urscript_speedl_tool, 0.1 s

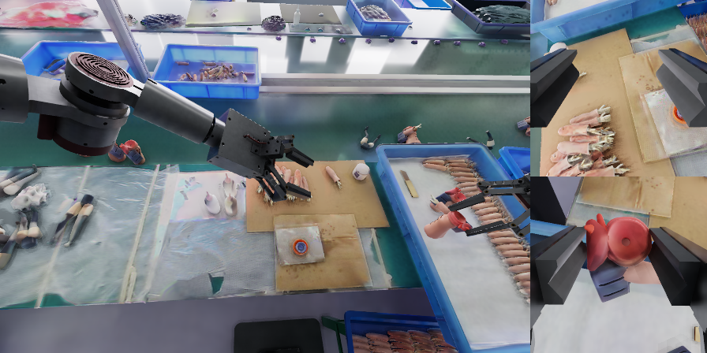R 442 418 166, -68 73 -12, -22 -3 98, 43. L 99 364 226, 80 60 0, -15 19 -97, 57. Camera 563, 4 85 53, 100 -4 0

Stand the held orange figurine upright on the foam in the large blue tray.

speedl(in_tool([-0.109, -0.090, -0.024, 0.12, -0.06, 0.10]), a=5) # right
rq_move(255) # right
speedl(in_tool([0.000, 0.000, 0.000, 0.00, 0.00, 0.00]), a=5) # left
rq_move(75) # left
